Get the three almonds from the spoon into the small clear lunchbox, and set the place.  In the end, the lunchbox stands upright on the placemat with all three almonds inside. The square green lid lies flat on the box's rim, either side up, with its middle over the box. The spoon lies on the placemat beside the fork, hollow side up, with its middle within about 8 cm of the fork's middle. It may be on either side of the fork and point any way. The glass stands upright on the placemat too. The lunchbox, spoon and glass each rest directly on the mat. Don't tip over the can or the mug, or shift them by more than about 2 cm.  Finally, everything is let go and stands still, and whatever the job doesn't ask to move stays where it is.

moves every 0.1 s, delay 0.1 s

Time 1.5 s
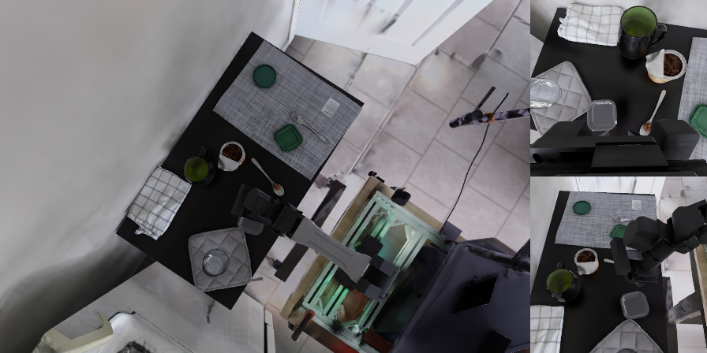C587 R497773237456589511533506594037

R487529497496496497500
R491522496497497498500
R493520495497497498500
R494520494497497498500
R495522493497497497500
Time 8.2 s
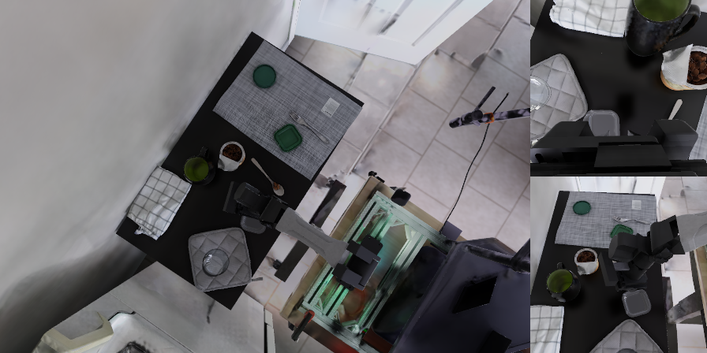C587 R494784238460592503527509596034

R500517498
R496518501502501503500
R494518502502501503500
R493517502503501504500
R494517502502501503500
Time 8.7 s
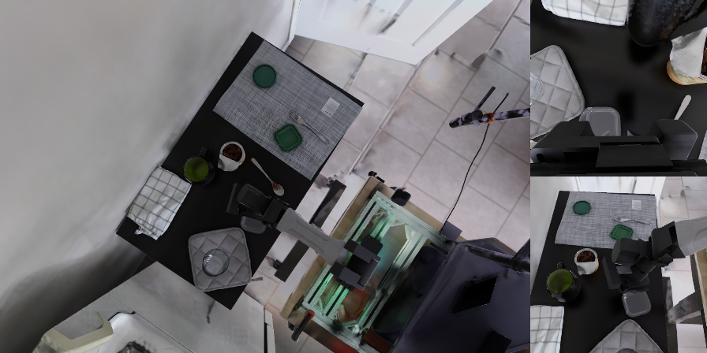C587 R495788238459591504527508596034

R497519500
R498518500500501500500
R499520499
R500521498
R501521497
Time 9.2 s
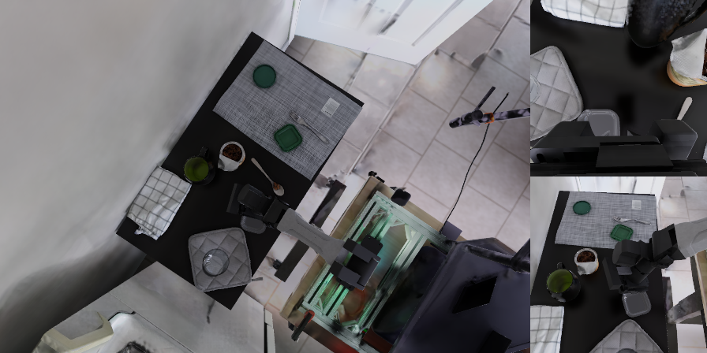C587 R494790238458591504527508596034

R501520497
R500518498
R499517499
R499517498
R500516498
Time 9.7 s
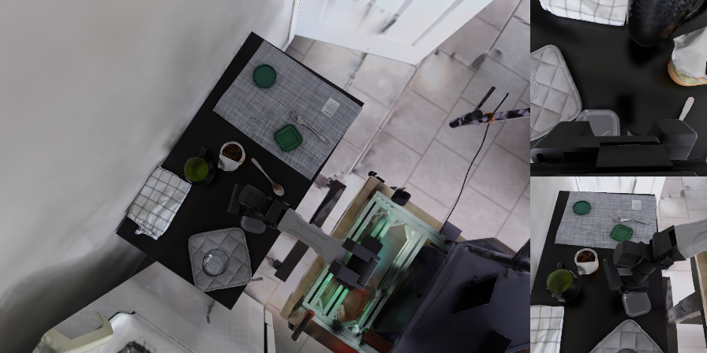C587 R495792238458591505527508596034

R501512499
R500505500
hold
hold
hold
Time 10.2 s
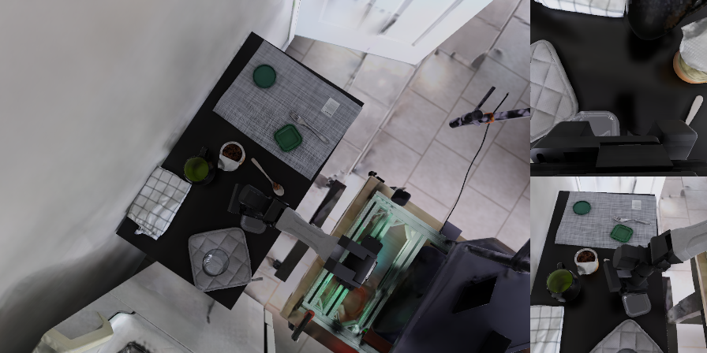C587 R495795237459591504528509596034

hold
hold
R501500500500500499466
R501500500500500499466
R501499500500500499481
R501500500500500499494
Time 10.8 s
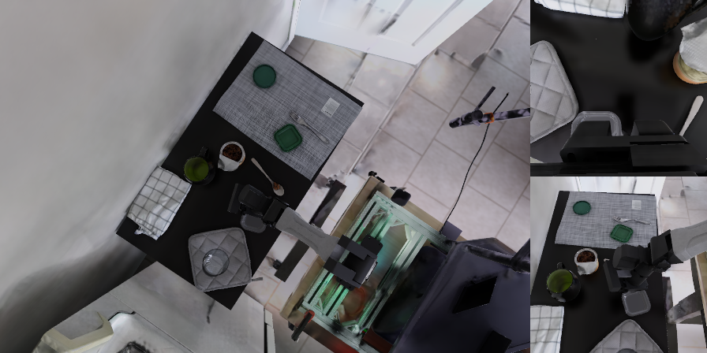C587 R495795237458591504528509596006

R501499500500500499494
R501499500500500499494
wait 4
R504492498499499498494
R507485497498499497494
R509475503
R509467509500499500494
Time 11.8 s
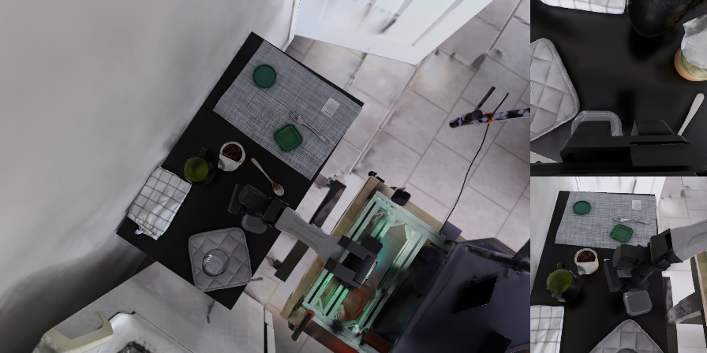C587 R496793236462593502528510595006

R507466515502499503494
R506466518503500504494
R504470515504500505494
R500474509503499505494
R498478505503498505494
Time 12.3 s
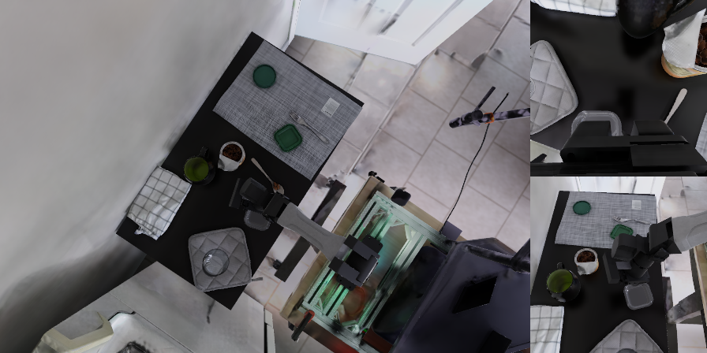C587 R499789240464593502530509595006

R497480504503498505494
R496480505503498506494
R496480505503499506494
R496482505503499506494
R497488504502499504494
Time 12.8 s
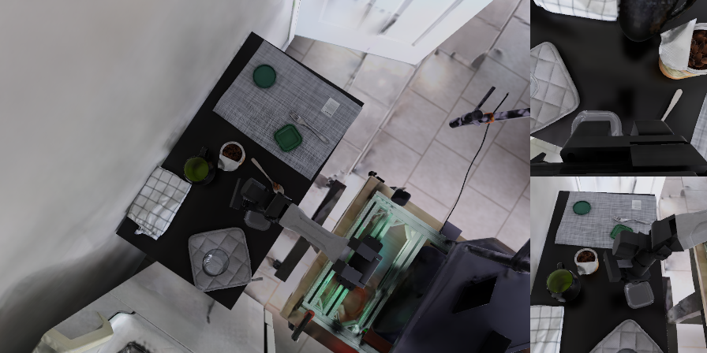C587 R499785241461592504529508595006

R497496501
R498501499
R498502498
R499502499
R499502499
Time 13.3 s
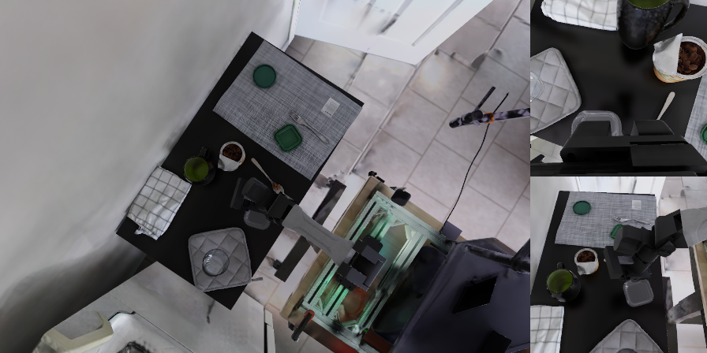C587 R498783241460591504528508596006

R499503499
R499502500
R499502500
R499502500
R499502500
R499502500
R507501507500501500494
R515500514500503500494
R525499524500505499494
R533498530501507499494
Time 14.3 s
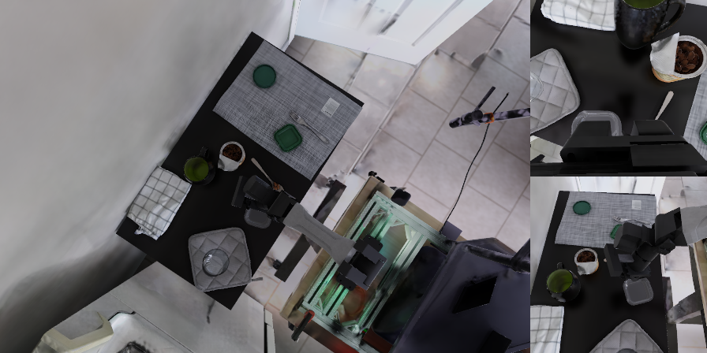C587 R501783245459591505530508595006

R534497528501506499494
R535497525500505499494
R536496522500505499494
R537496522500505498494
R539497522500505498494
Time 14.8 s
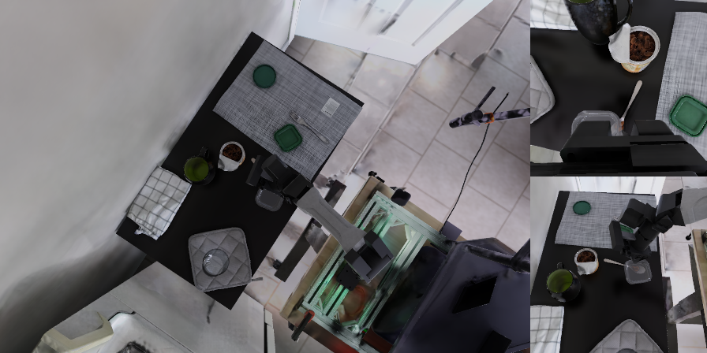C587 R512783260460591512541506591006

R539498522499505498494
R537498523499505499494
R536500524499504499494
R534502525500504499494
R532504526500503499494
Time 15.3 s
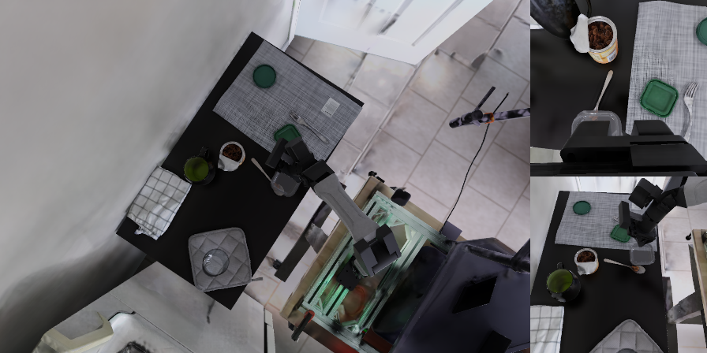C587 R527782272461591517550505587006

R532511526499503498494
R532517526498503498494
R531520524497503498494
R522518514496502498494
R516517512498501499494
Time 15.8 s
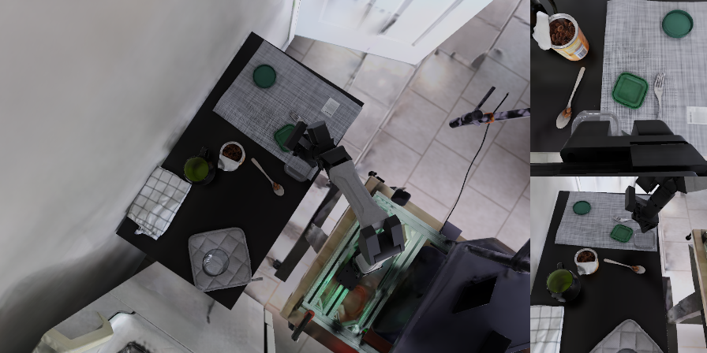C587 R539784284463590521556504583006

R512517511498501499494
R511518511
R511518513499502499494
R511515512
R507514508
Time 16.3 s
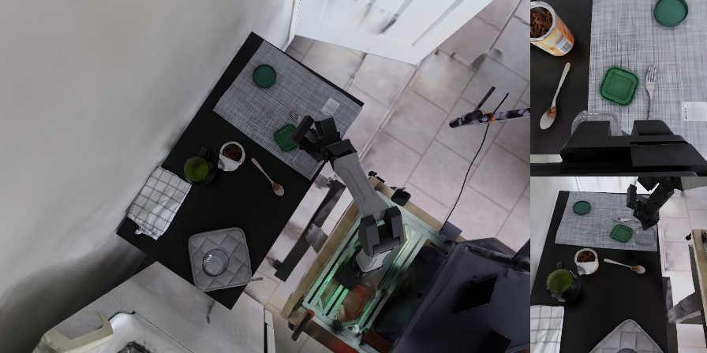C587 R543788287464591520558505582006

R503514506
R501516504500500500494
R502519501
R503522498497501499494
R504521496497501499494
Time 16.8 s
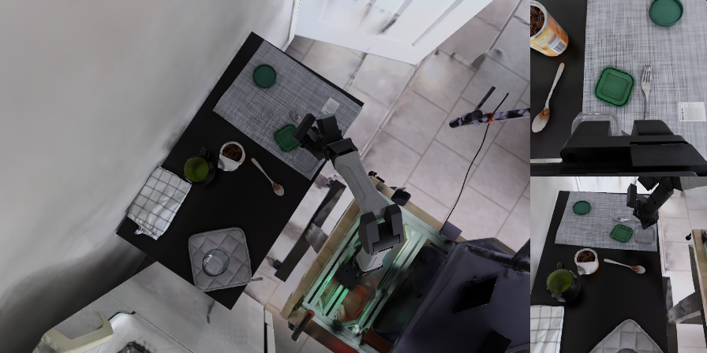C587 R543789289463590522558503582006

R504520495496501499494
R504518495497501499494
R505517494497501499494
R504517494497501499494
R505517494496501499494
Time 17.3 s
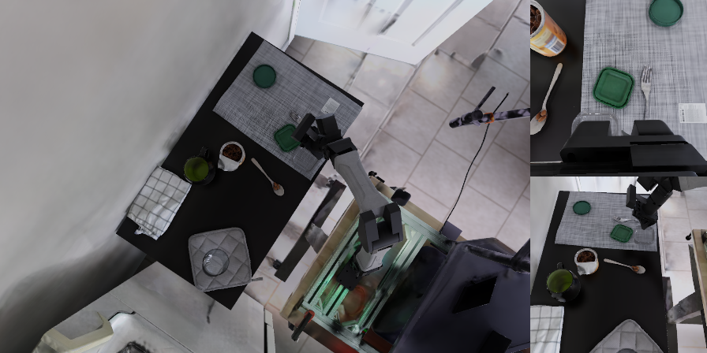C587 R543791290463590522558503581006

R504514494496501499494
R503510496
R501504498
R500502498
R500501498
